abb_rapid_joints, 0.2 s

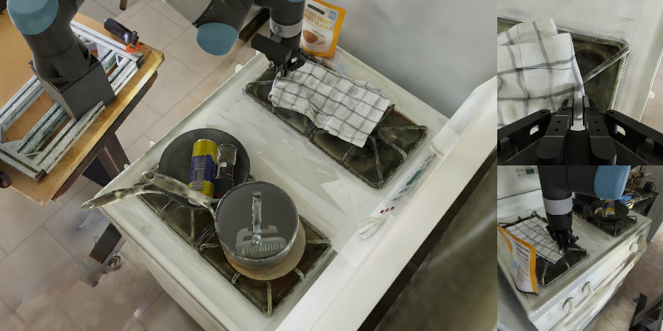R joints -158 -65 104 -129 -90 103, 489 346 63, 0 0 -100, -99 -17 0, 9. Camera 938 -275 1009, -31 34 -89, 74 67 0
MoveAbsJ [-157.7,-65.1,104.1,-129.0,-90.0,102.5], vmax, fine, tool0;
g_MoveTo 9.4;

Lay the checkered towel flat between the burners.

MoveAbsJ [-157.8,-65.5,104.2,-128.8,-90.0,102.5], vmax, fine, tool0;
g_MoveTo 0.0;
